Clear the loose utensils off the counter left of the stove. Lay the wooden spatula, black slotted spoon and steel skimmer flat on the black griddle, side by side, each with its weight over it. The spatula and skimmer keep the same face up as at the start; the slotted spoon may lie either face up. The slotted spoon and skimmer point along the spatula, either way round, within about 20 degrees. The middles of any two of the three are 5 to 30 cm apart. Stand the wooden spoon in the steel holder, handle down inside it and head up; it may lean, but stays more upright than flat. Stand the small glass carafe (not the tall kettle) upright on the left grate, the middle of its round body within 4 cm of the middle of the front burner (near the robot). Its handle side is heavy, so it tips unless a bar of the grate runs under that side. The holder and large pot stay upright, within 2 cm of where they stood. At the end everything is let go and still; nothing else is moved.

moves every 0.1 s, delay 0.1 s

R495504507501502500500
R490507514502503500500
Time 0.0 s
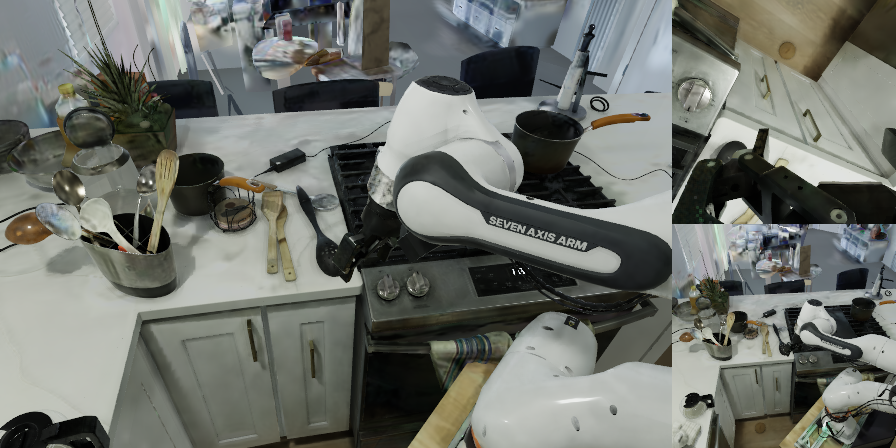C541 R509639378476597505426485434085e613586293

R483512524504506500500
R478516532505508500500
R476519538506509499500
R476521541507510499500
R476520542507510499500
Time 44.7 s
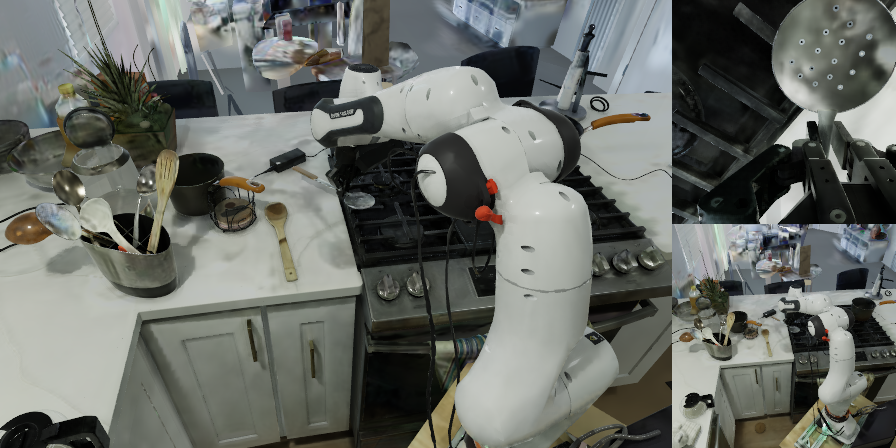C541 R505674484489599509430498429013e552577371

R543487508506514502490
R543487508506514502490
R543487508506514502490
R542487508506514502490
R542487508506514501490
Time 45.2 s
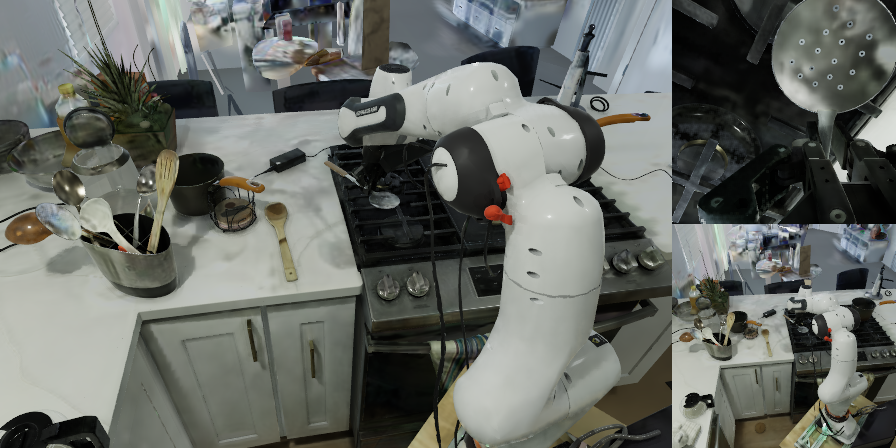C541 R523674487490599511420499440013e557575368

R542487509506514501490
R542487509506514501490
R542487510506514501490
R542487510506514501490
R542487510506514501490
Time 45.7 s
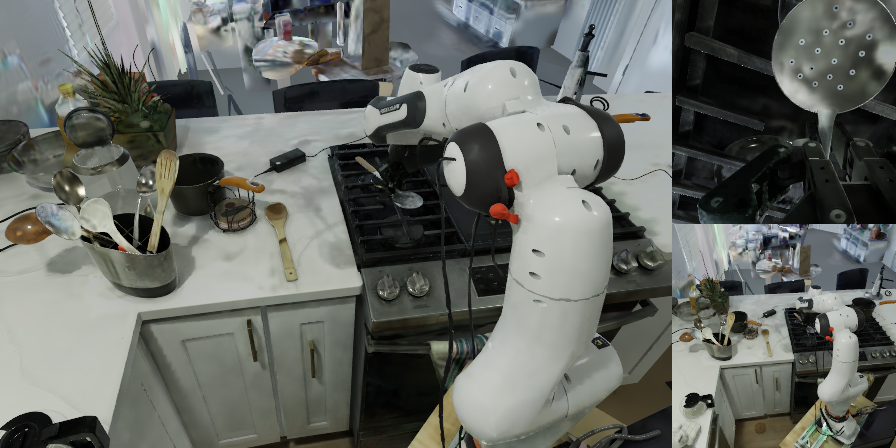C541 R538674488492599513412499452013e560574367

R542487511506513501490
R542487511506513501490
R542487511506514501490
R542487511506514501490
R542487512506514501490
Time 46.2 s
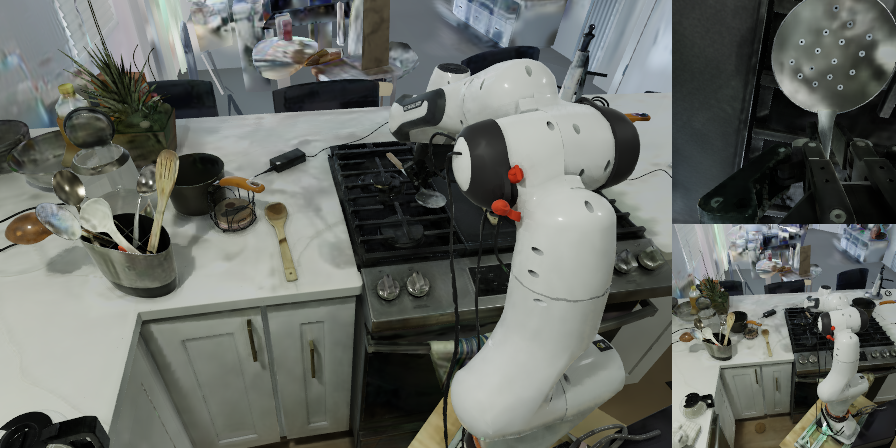C541 R557674490494599515406500467013e564573367

R543488512506513501490
R543489513506513500490
R541496514506513500490
R537502514505512500490
R526503514505509500490
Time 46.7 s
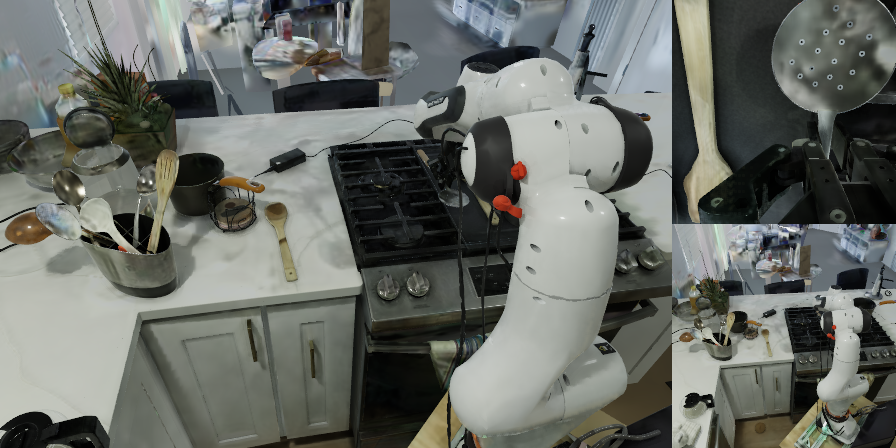C541 R573674491496599516402499479013e566573367

R519507514505506499490
R513508515505505499490
R510509514505504499490
R510507514506503499490
R509504513506503499490
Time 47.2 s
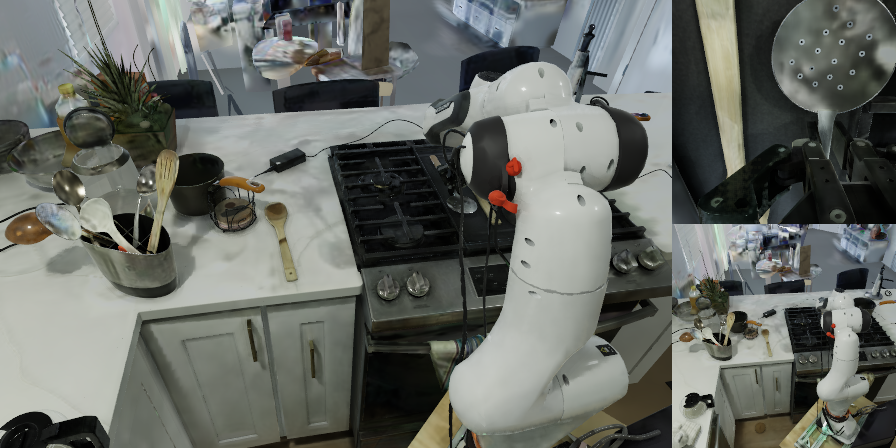C541 R581680492497599516401499487013e567575370

R508501512506502499490
R506500512505501499490
R506499512505501499490
R505500512505500499490
R505500511505500499490
